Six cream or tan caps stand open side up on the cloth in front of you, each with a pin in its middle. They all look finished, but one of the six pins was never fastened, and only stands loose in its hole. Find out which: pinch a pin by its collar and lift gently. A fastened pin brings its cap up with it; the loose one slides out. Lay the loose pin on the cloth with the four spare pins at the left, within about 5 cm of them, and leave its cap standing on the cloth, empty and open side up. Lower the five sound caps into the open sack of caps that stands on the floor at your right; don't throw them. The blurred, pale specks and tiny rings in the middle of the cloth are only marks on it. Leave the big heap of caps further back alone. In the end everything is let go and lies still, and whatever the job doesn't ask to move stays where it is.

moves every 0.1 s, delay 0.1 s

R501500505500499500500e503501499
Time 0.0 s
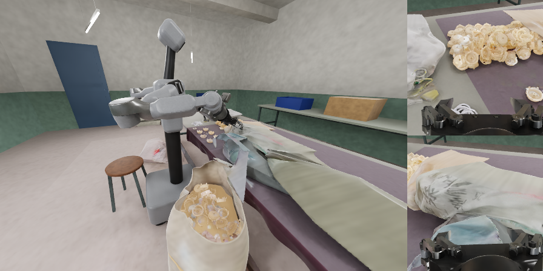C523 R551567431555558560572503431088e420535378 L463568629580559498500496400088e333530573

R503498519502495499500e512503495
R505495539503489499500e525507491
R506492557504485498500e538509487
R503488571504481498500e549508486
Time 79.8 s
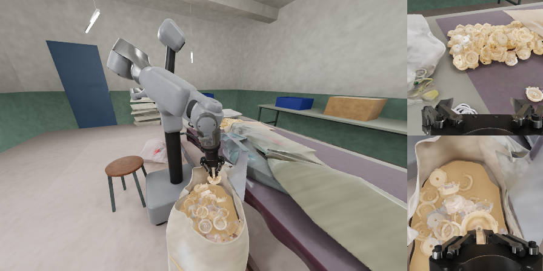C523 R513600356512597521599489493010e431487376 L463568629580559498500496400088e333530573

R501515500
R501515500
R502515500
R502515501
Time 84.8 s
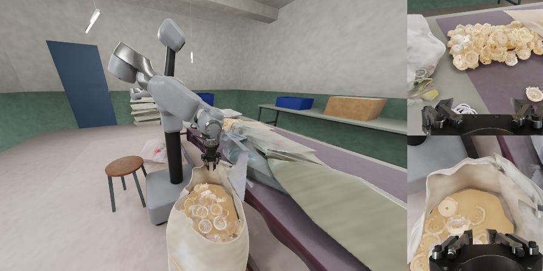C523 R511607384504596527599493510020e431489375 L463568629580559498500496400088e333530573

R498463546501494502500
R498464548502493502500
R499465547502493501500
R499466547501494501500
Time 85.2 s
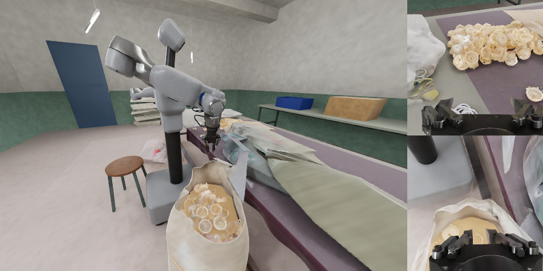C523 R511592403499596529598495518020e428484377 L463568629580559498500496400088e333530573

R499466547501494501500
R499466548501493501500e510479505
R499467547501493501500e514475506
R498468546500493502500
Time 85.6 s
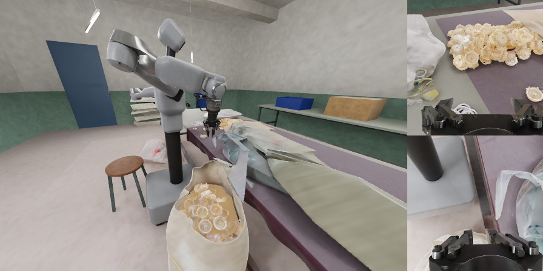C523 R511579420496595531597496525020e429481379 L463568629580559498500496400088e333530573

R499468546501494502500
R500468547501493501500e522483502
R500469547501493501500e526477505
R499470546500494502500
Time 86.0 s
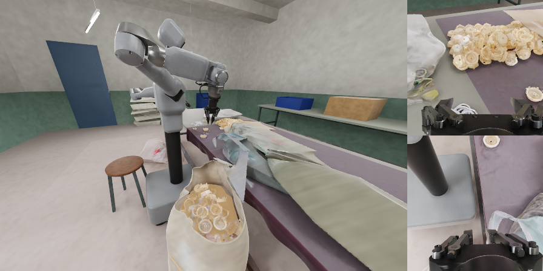C523 R510563442491594532594498534020e438474379 L463568629580559498500496400088e333530573

R500470547501494502500
R501469548501493501500e536483505
R501469547501493501500e536474512
R501483525500496500500
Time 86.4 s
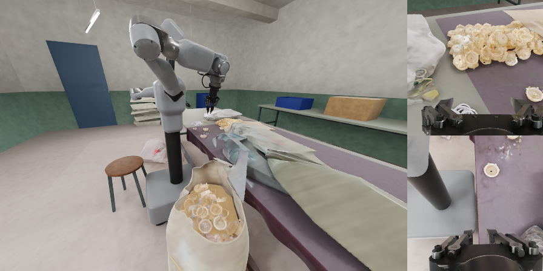C523 R510550463485593533591500542020e451469380 L463568629580559498500496400088e333530573

R501496506
hold
hold
R502500500499501500500e502498501
R506500499e504494504
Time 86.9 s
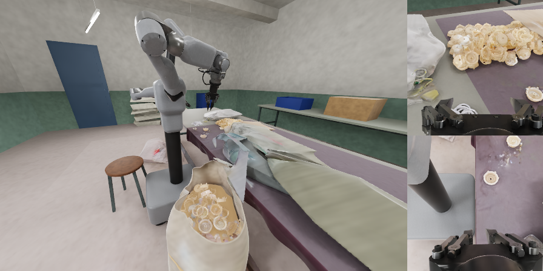C523 R510547466484593532590500544020e455465382 L463568629580559498500496400088e333530573

R512500498497502499500e506489508
R518500498495503498500e509484512
R522500498494503497500e512480515
R527500498493503496500e515477519
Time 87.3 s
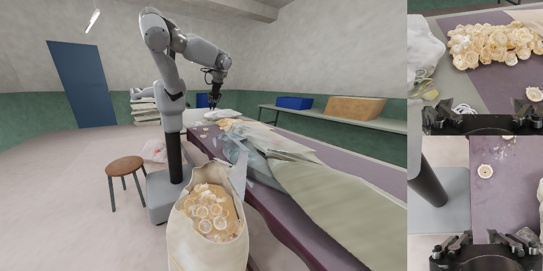C523 R516547466488595528591499542020e459460386 L463568629580559498500496400088e333530573

R531500500492503496500e520474524
R534502503491502496500e526473529
R537504507491500495500e531474533
R538506513491498495500e536476537
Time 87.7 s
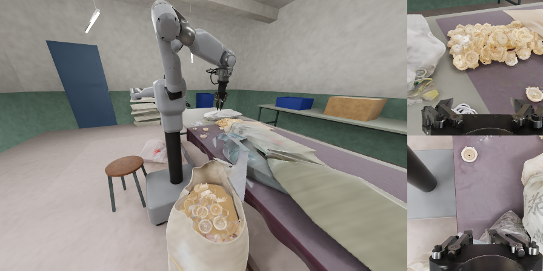C523 R527547466494598519592498539020e466451394 L463568629580559498500496400088e333530573

R538509520491497495500e542479541
R537514529491495496500e547484545
R534520538492493497500e552490549
R530527547494492497500e554497551
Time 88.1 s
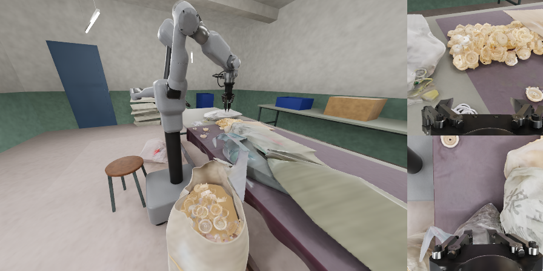C523 R545552477502600505589496545020e485443414 L463568629580559498500496400088e333530573

R524534555496490498500e555505552
R514540562498489500500e556514553
R504546568499489502500e555522553
R494551573501489503500e553530553
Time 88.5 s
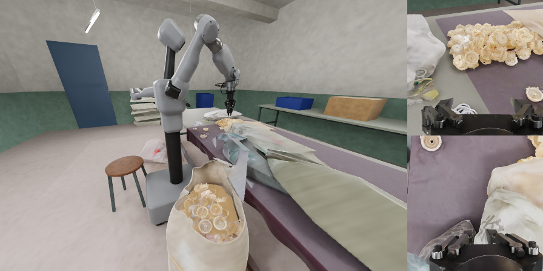C523 R553567501504600501582496557020e507446435 L463568629580559498500496400088e333530573

R484553576504489504500e549537550
R472553576505490506500e544543547
R463552574506491508500e539548545
R456548571507492509500e532550541
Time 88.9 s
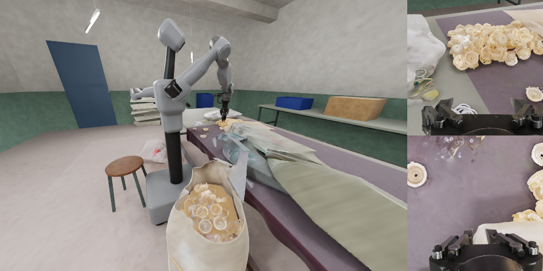C523 R544588533497600507572498569020e526461456 L463568629580559498500496400088e333530573

R453543566508494509500e526551536
R451537560508495509500e521550531
R451531553507497509500e516547527
R454524546507498509500e511543523
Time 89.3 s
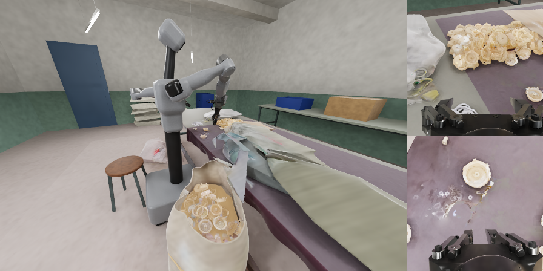C523 R524605559483597517566499575020e536481471 L463568629580559498500496400088e333530573

R460518538506499508500e507537518
R468513530504500506500e505530514
R475509522503500505500e502522511
R486505513502500503500e501513506
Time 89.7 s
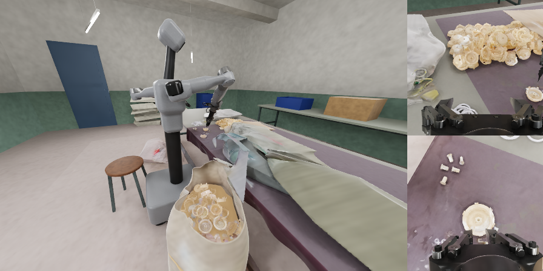C523 R509612574473594523565500576020e539495478 L463568629580559498500496400088e333530573

R495502505e501505502
hold
hold
hold
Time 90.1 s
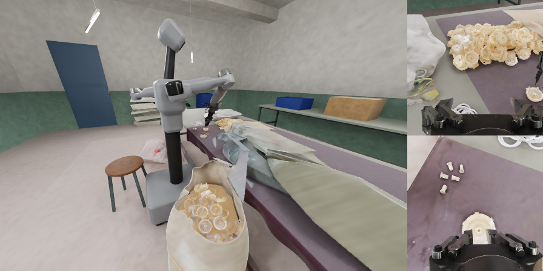C523 R506613576472593525565500576020e539497479 L463568629580559498500496400088e333530573

hold
R500505501
R500511501
R499514500
R500514499
R500510500
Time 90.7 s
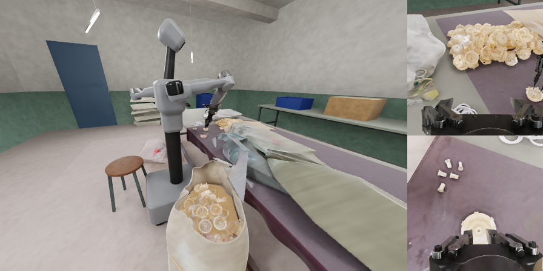C523 R506617576472593525566500575020e539500481 L463568629580559498500496400088e333530573

R501508500e502511498
R500505500e502510497
R500503499
R501501500500500500487
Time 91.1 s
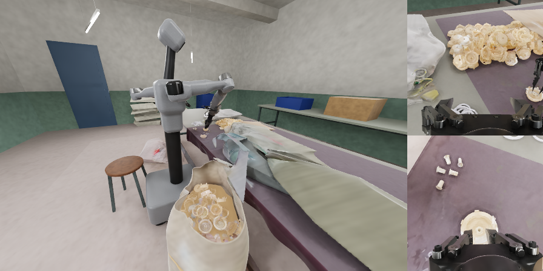C523 R506620576472593525566500576020e540504481 L463568629580559498500496400088e333530573

R501500500500500500487
R500500499500500500492
hold
hold
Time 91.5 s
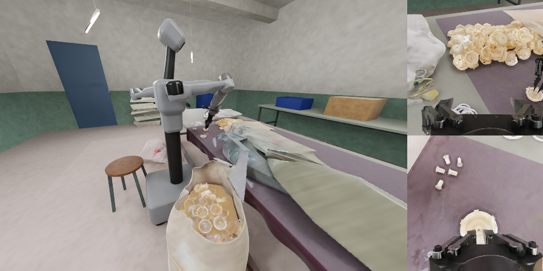C523 R506620577472593525566500575011e540504481 L463568629580559498500496400088e333530573

hold
R500497500
R500494500
R500488500
R500485500
R500479490500501500500
R500475479500503500500
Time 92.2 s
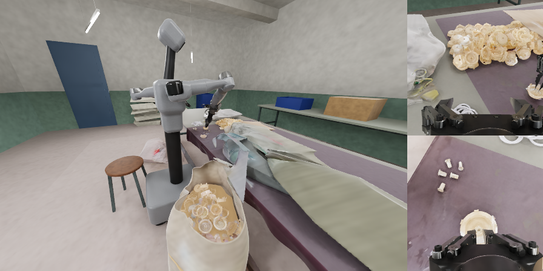C523 R506615576472593525566500575011e540500478 L463568629580559498500496400088e333530573

R500470467500504500500
R497467459500504500500
R497466455500504500500
R496467455500504500500e489460456
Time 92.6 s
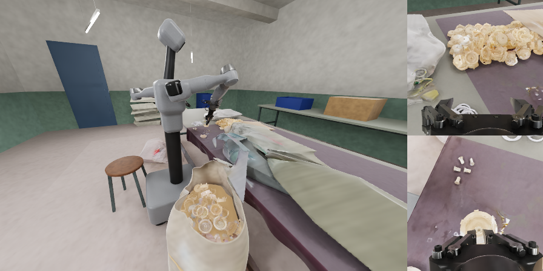C523 R508603561474593526571500571011e541491462 L463568629580559498500496400088e333530573

R496468455500504500500e483456457
R498468453499504499500
R498469452499505500500
R497469453499505500500e472468450
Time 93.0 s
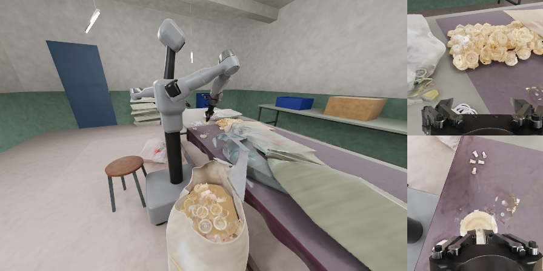C523 R508589543476593528576500565011e535477442 L463568629580559498500496400088e333530573

R497469453500505500500e465467451
R499469453500504499500
R499470453499505500500
R499470454499505499500e456488447
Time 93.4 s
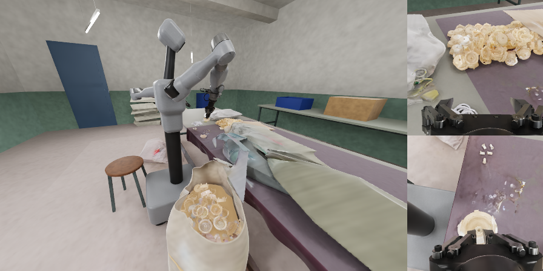C523 R508576523478593529580501560011e522468419 L463568629580559498500496400088e333530573

R499469455500505499500e450491448
R499469455500505499500
R501470455500505499500
R500470456501505499500e449519452
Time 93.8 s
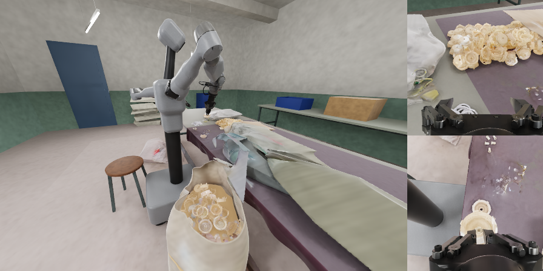C523 R508564503481594529584501554011e503469397 L463568629580559498500496400088e333530573

R501469457501505499500e447521458
R502469455500505499500
R502469456501506499500
R502468458502506499500e446515479
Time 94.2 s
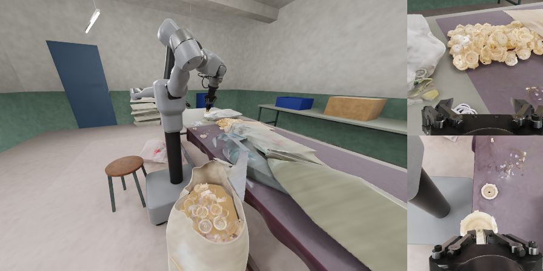C523 R508553486483594529587501549011e486479380 L463568629580559498500496400088e333530573

R503480477502503499500e462493493
R504493493
R499500500
hold
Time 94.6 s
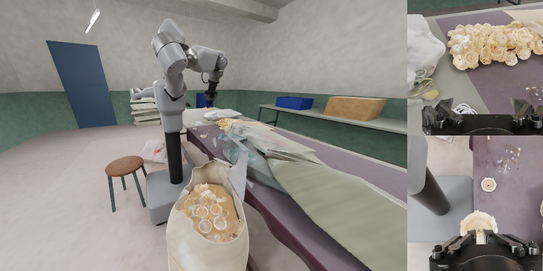C523 R509545475485594531590500544011e473483375 L463568629580559498500496400088e333530573

hold
R502500499e500498501
R509500495500501500500e497497501
R519501489501503501500e494494501
R528503482501505500500e491493502
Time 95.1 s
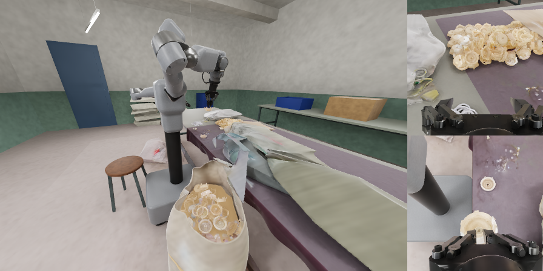C523 R510545474485594531590500544011e472482375 L463568629580559498500496400088e333530573

R536504473501507500500e488491502
R541506463501507500500e485490503
R544510451501509499500e483489503
R543513439500511498500e479489503
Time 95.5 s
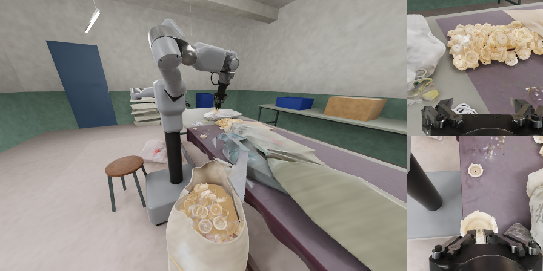C523 R525548461487593534593499537011e467478376 L463568629580559498500496400088e333530573

R539515426499511498500e479488504
R532517414499512498500e478488505
R522519403497513498500e477489506
R508519396496513499500e477490506
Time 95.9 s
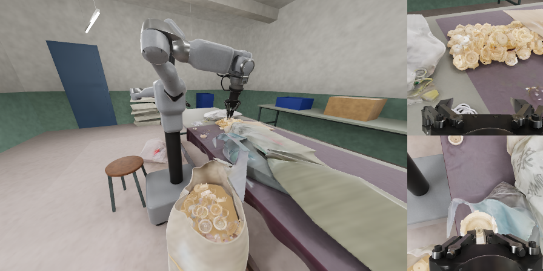C523 R540555430495594534597497523011e458473377 L463568629580559498500496400088e333530573

R494518393496513499500e477491506
R481516392495512499500e477492507
R468514397494511500500e478493507
R459512406494511501500e480494506
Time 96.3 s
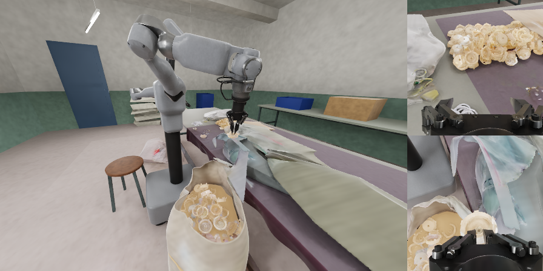C523 R536563387501596528600497508011e449469380 L463568629580559498500496400088e333530573

R454509418495510502500e482495506
R453507432496508502500e484496505
R458505446496506501500e486497505
R466503461497505501500e489498504
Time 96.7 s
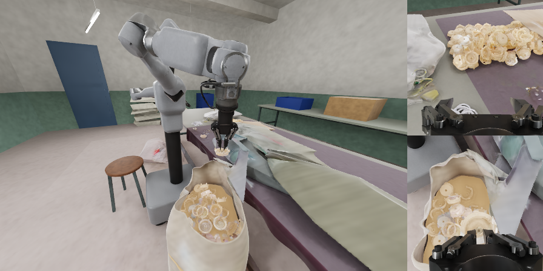C523 R520567358501598522600499498011e442468382 L463568629580559498500496400088e333530573

R479501478498503501500e494499502
R492500491e498500501
R499499498
hold
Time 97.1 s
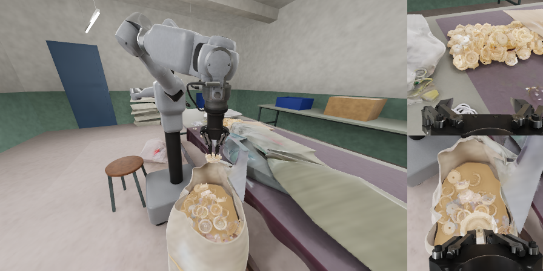C523 R510567348501598519600500493011e439467383 L463568629580559498500496400088e333530573

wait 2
R500506499
R500512499
R500516501
R500516502
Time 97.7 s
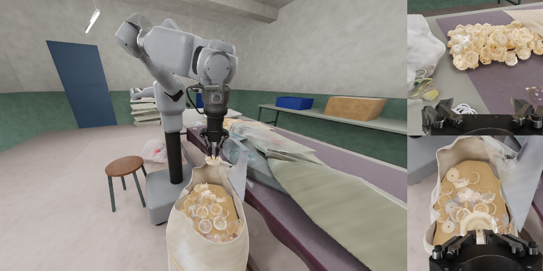C523 R510570347502598518600500493011e440468382 L463568629580559498500496400088e333530573

R500515502e505501498
R500515501e505501498
R498516501
R499516502
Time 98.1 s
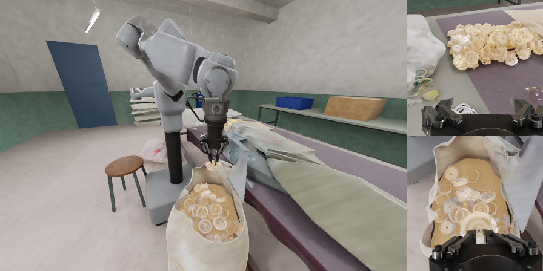C523 R511576347502598518600500493011e441469381 L463568629580559498500496400088e333530573

R499509502
R500509501
R500513500
R500516501
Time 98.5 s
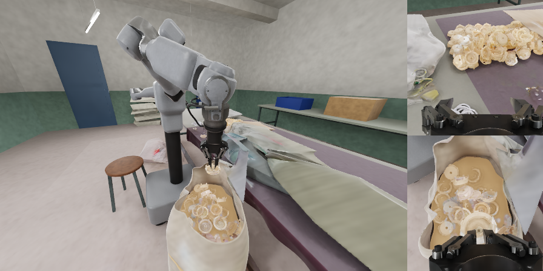C523 R510580347502598519600500493011e442470381 L463568629580559498500496400088e333530573

R499515501
R500515502e497513494
R500516502e496514493
R501516503
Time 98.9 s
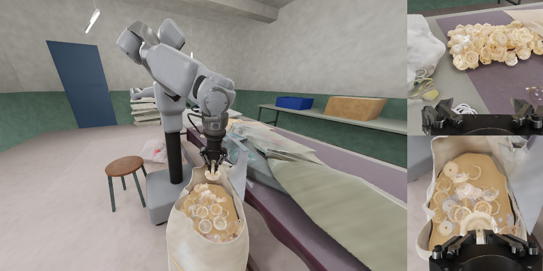C523 R510586346501598518600500493011e442473379 L463568629580559498500496400088e333530573

R500515501
R499509501
R500510501
R500513500e497513495
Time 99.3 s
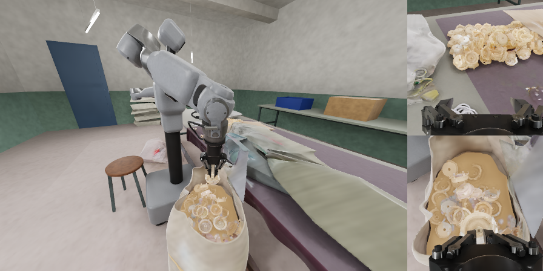C523 R510592347501598519600500493011e442477377 L463568629580559498500496400088e333530573

R500515501e496516494
R501515501
R500515501
R500515500
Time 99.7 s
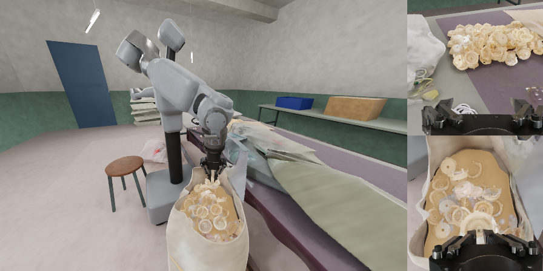C523 R510597347501598519600500494011e442481375 L463568629580559498500496400088e333530573

R500515500
R500515500
R499509500e497511497
R500509500e496512496
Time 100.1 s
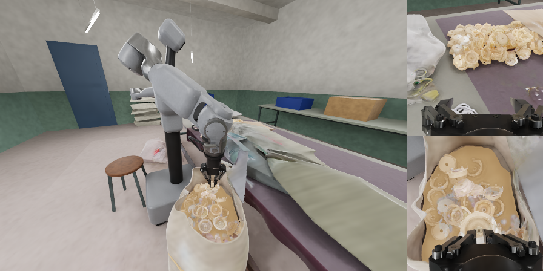C523 R510603347501598519600500494011e443484374 L463568629580559498500496400088e333530573

R501512500
R500515500
R500515500
R500515500
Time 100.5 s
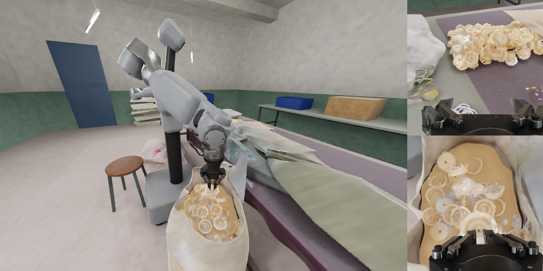C523 R510608347501598519600500494011e443487373 L463568629580559498500496400088e333530573

R500515500
R499515500
R499515500e501511497
R500509500e499510497
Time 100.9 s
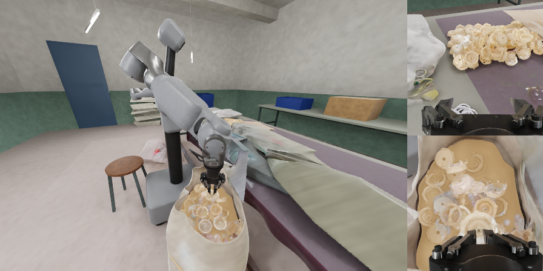C523 R510614347501598519600500494011e445490372 L463568629580559498500496400088e333530573

R501509501
R500513500
R499515500
R500515500
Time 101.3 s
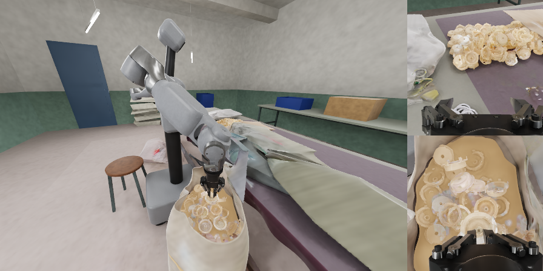C523 R510618347501598519600500493011e445492371 L463568629580559498500496400088e333530573

R500515500
R500515500
R499515499
R499515499
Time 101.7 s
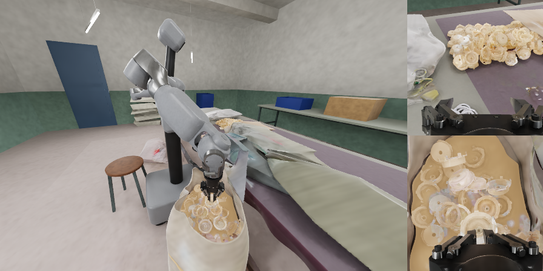C523 R511624347501598519600500493011e448495370 L463568629580559498500496400088e333530573

R500509500
R500509500e500509498
R500513499e501511498
R500515500
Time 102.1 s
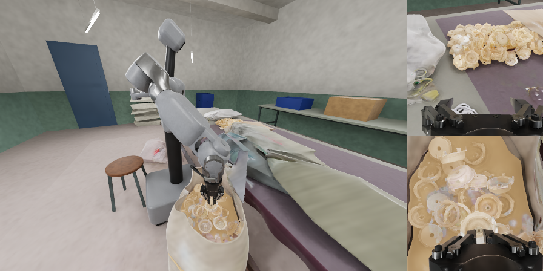C523 R510629347501598519600500493011e450498369 L463568629580559498500496400088e333530573

R501515500
R500515500
R499514500
R499514499
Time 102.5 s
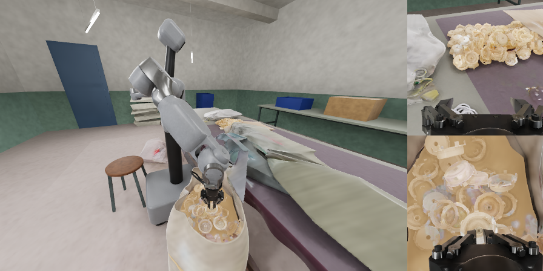C523 R511635347502598519600500493011e452501368 L463568629580559498500496400088e333530573

R500515499
R500509500
R499507500
R500509500
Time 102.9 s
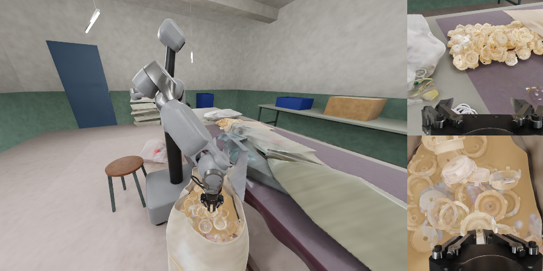C523 R510640347501598519600500493011e455503368 L463568629580559498500496400088e333530573

R500506500500500500510
R500502500500500500510
R499500500500500500508
hold
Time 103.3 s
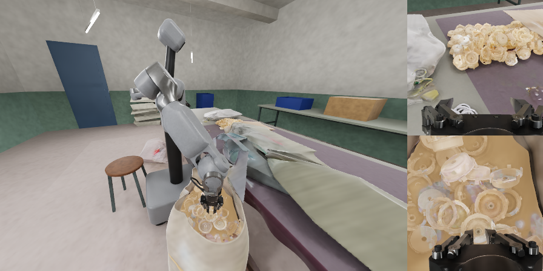C523 R510642347501598519600500493019e456503368 L463568629580559498500496400088e333530573

hold
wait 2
R500488500
R500475500
R500458499
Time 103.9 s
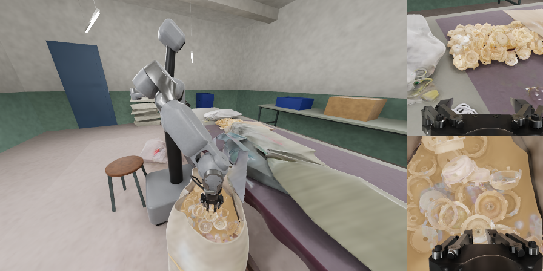C523 R510638347501598519600500493020e454502368 L463568629580559498500496400088e333530573

R501447500
R503442500
R502443501e474483508
R501443501500500500540e477484508
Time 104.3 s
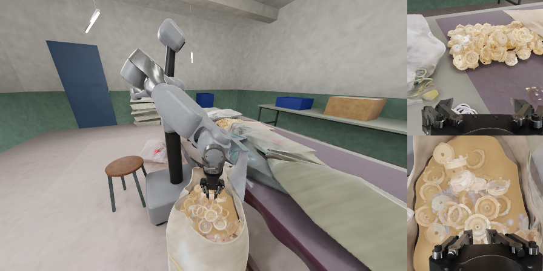C523 R510617347501598519600500493020e444494371 L463568629580559498500496400088e333530573

R502442501500500499540
R502442501500500499540
R501443500500500500536
R502467500500500500525e500480507
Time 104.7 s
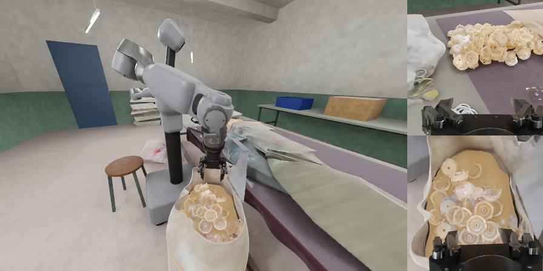C523 R510593347501598519600500493068e436487374 L463568629580559498500496400088e333530573

R502491499500500499512e504488504
R498500500
hold
hold
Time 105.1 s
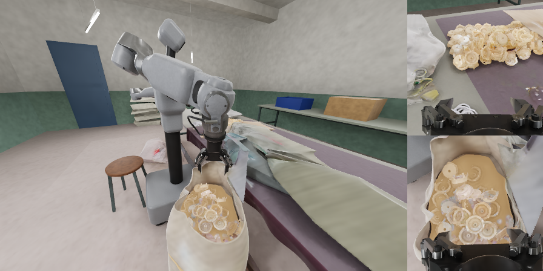C523 R511587347502598519600499493086e436483376 L463568629580559498500496400088e333530573

hold
hold
hold
hold
